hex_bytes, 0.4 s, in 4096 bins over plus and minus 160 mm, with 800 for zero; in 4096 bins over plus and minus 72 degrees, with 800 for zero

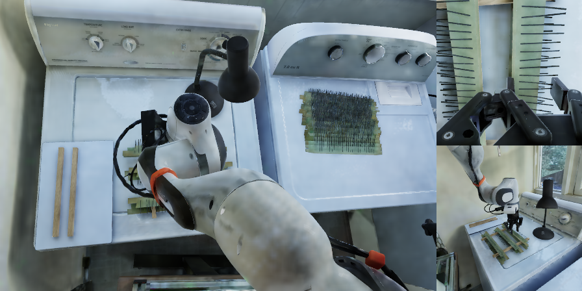R 52 837 218, -1 100 3, -9 -3 100, 47. Camera 875, 20 95 26, 98 -21 0

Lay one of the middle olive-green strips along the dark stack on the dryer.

39A65C5677E990D9ABE95
